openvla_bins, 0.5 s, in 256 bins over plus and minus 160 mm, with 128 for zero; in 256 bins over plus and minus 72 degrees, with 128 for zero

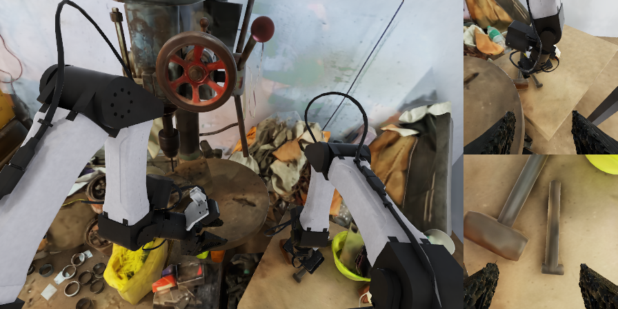R 241 348 850, 22 56 80, 66 52 -55, 71. L -28 186 598, 86 26 44, 20 62 -76, 51. Camera 623, 6 -77 -63

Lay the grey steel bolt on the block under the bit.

128 129 128 128 128 128 190 128 128 128 128 128 128 136
